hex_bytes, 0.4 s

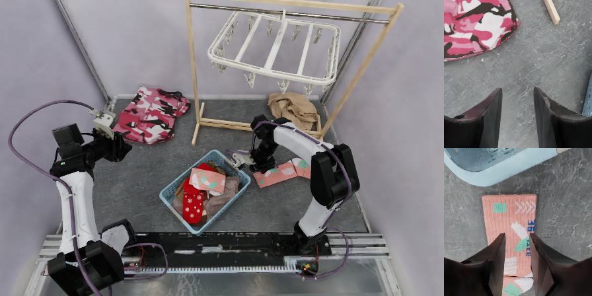R 172 810 467, -23 97 -10, -36 1 93, 25. L -316 654 467, 38 43 82, 91 -1 -42, 32. Camera 891, 2 82 57, 100 -2 0

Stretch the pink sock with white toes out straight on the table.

78A7ED85680F7DE7E2B07800800800800800800A2C
